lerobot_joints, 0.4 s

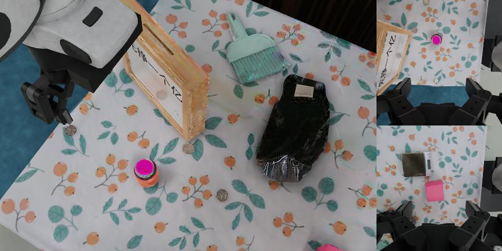R joints -1 -41 -1 -154 1 112 45, 321 -254 299, -2 3 -100, -100 3 3, 85. L joints 1 -40 -1 -153 0 112 46, 327 251 300, -4 0 -100, -100 0 4, 85. Camera 171 -4 779, 35 21 -91, 50 -87 -1
{"right_j1.pos": -0.6, "right_j2.pos": -41.4, "right_j3.pos": -0.8, "right_j4.pos": -154.4, "right_j5.pos": 0.8, "right_j6.pos": 111.5, "right_j7.pos": 45.2, "right_grip.pos": 100, "left_j1.pos": 0.8, "left_j2.pos": -39.6, "left_j3.pos": -0.7, "left_j4.pos": -153.1, "left_j5.pos": -0.4, "left_j6.pos": 111.5, "left_j7.pos": 45.5, "left_grip.pos": 100}

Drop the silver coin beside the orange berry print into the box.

{"right_j1.pos": -0.6, "right_j2.pos": -41.4, "right_j3.pos": -0.8, "right_j4.pos": -154.4, "right_j5.pos": 0.8, "right_j6.pos": 111.5, "right_j7.pos": 45.2, "right_grip.pos": 100, "left_j1.pos": -2.0, "left_j2.pos": -37.9, "left_j3.pos": -2.9, "left_j4.pos": -152.6, "left_j5.pos": -1.9, "left_j6.pos": 112.7, "left_j7.pos": 45.0, "left_grip.pos": 65}
